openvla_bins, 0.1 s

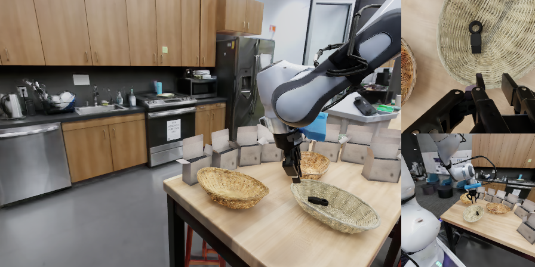R 291 130 666, 34 89 31, -48 45 -76, 28. Camera 423, 1 -95 -31

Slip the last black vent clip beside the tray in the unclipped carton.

128 128 128 127 128 128 82
